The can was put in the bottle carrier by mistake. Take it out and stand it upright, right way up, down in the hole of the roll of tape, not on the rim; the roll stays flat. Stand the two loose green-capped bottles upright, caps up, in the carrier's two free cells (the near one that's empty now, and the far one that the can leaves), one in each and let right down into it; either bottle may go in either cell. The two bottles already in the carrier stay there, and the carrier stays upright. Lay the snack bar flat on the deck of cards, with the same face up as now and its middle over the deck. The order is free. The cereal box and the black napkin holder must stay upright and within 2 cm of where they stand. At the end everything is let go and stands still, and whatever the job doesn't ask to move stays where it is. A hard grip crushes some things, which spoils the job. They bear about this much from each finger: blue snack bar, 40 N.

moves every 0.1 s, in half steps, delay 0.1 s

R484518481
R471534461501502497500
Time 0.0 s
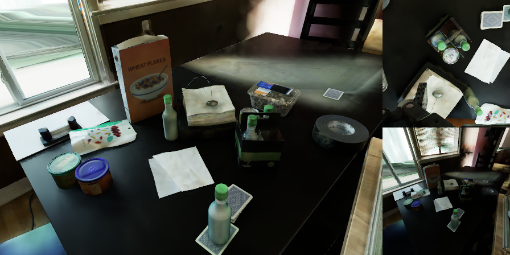C537 R566516393484598492434483427088e648458302

R464540454
R455548443502506499494
R451550436503508501494
R449552432503510501500
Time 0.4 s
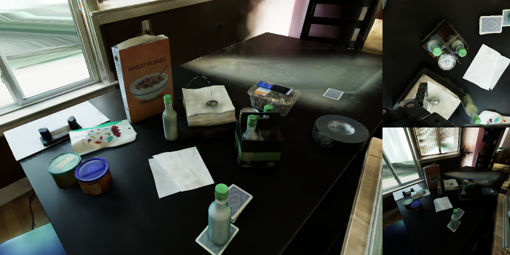C537 R562522388487599491433485427085e647459301

R449554428503510501500
R448554426503510501500
R449554428503510501500
R449554428503510501494
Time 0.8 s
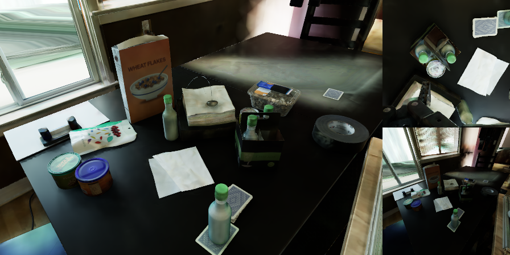C537 R554530378489599493431487429082e648459299

R449556428503510501494
R450554430503510501495
R450554430504512500500
R450554430504512500500
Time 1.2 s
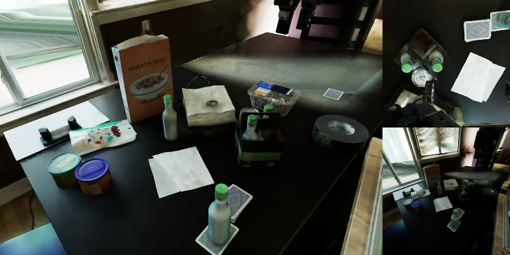C537 R547539369490599494428489431076e647459298

R451554431503512498500
R449556432502512499494
R449558432501512497494
R448558435501510497495
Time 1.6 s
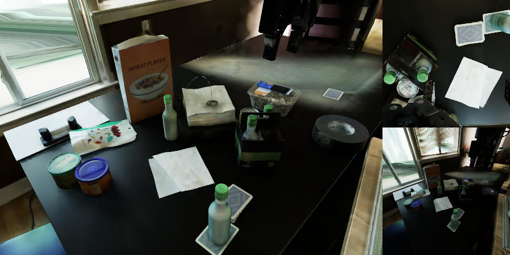C537 R540546359492600496425492434072e646459298

R447560433501510497500
R445560433501510497500
R446558432501512497500
R446560432501512497493
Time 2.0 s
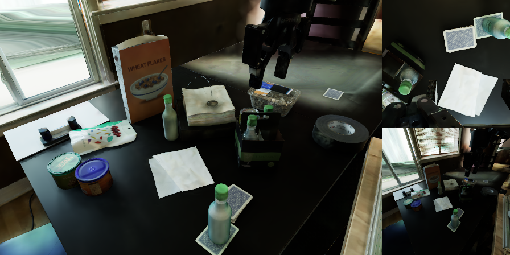C537 R533555350494600498423494436070e641457300

R446560432501512497493
R447560433500510496495
R447562433498510497500
R445562433498510497500
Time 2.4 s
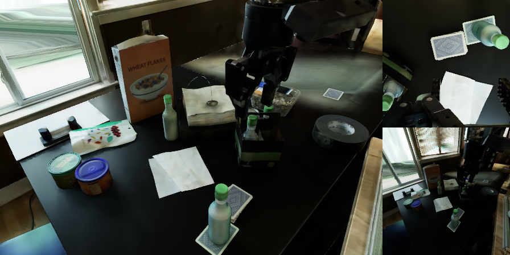C537 R527563341496600500421497439062e634454303

R443560434498510497500
R444564435498510497494
R446564439498510497494
R451562447498508497495
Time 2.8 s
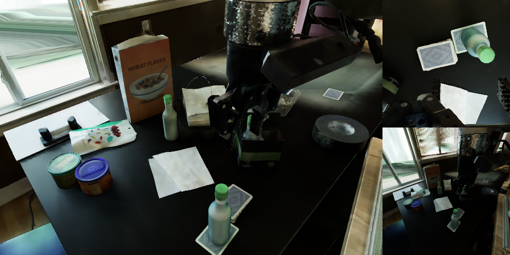C537 R521573332498600501418499442059e625452307

R460550459498506497500
R466544473
R473538486
R479532491
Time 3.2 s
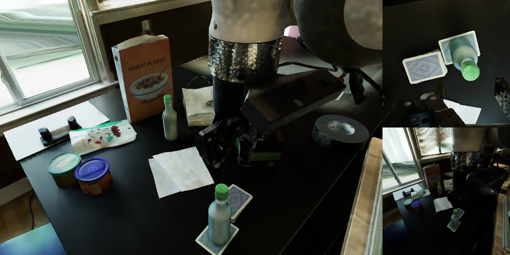C537 R517581325500600499417499444057e615451311

R484528496502504499500
R485522497
R486520499
R486518499
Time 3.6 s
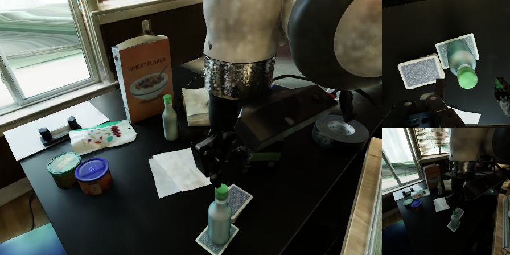C537 R516586324500600499417500444057e610451313

R486518499
R487514498
R488510500
R489504502
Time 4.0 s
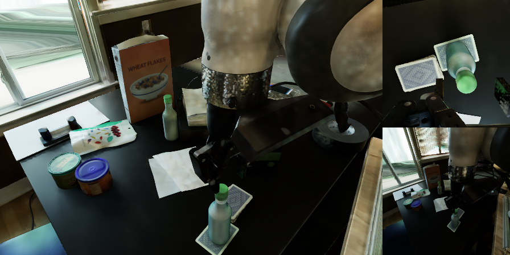C537 R515588324500600499417500444057e608451315

R489500502
R490496503
R490496503
R492498502
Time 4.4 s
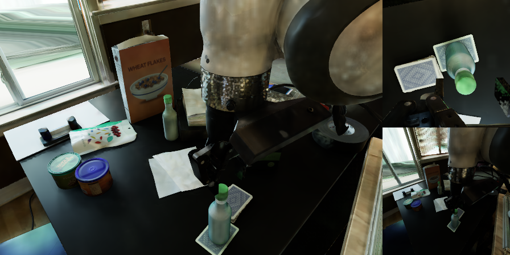C537 R515589324500600499417500445057e607451315

R494500501
hold
hold
hold
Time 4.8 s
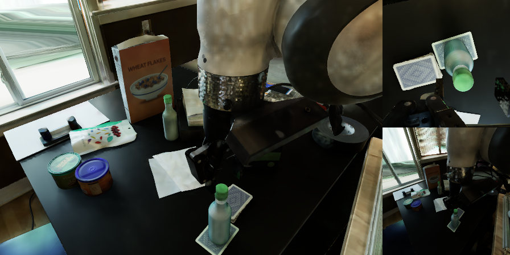C537 R514589324500600500416500445057e606451315

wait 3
R499508505
R496518509
R496528509
R496536509
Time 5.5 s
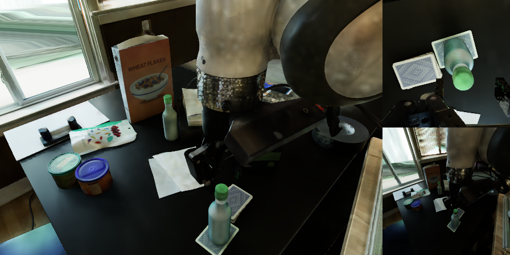C537 R513589325500600500416500445057e605451316

R498540504
R498542501
R500542500
R502540499
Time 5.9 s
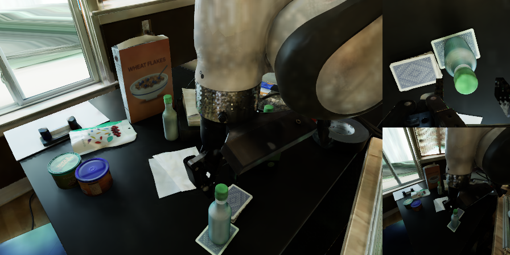C537 R513595326500600500416500445057e600452320

R502530499
R503522498
R502512499
R503504501
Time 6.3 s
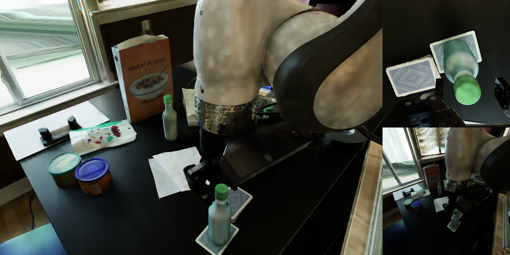C537 R512599325500600500416500445057e596453323

R503502501500502500460
R502500503500502500460
R504500502500502500460
R504500502500502500460
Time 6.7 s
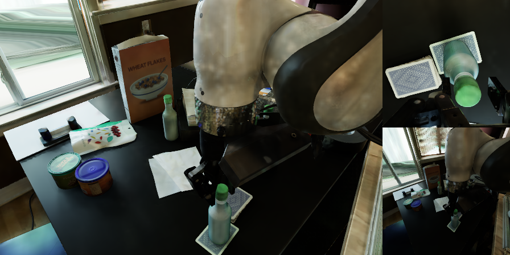C537 R512599325500600500416500445038e596453323

R503500501500500500467
R503500501500500500474
R503500501500500500474
R503500501500500500474
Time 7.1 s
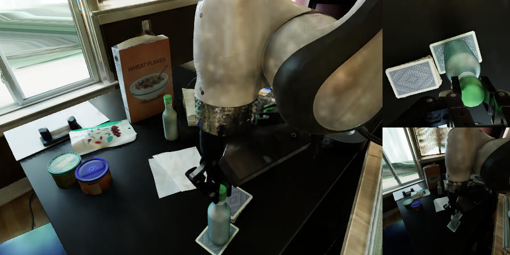C537 R512599325500600500416500446026e596453323

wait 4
R503476501
R503454501
R505410501
R507368500
R506342499
R506330494
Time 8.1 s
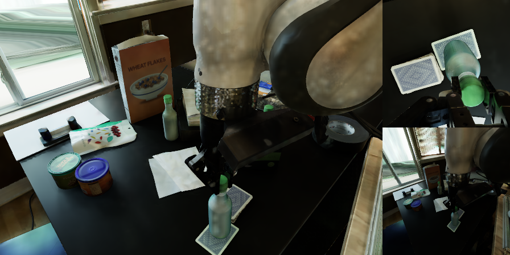C537 R513591326501600499415500448026e603451318

R512326500503500501490
R520328507500504500490
R529348522498506501490
R538368533496506500490
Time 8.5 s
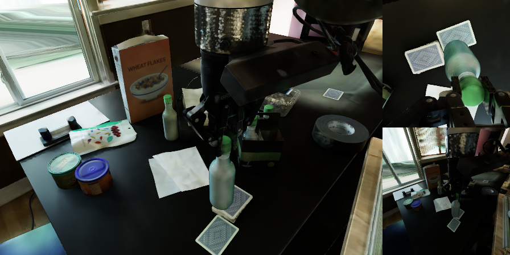C537 R513569328500600502413501450026e619451309

R547398545496508500490
R551420552495508499490
R550434554495506499490
R554450561496506498490
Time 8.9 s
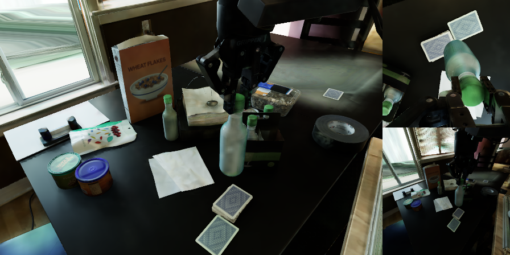C537 R519555336499600502410500456026e630453304

R558460568497508499490
R560468572499508498490
R565476576499508498490
R567482576501506497490
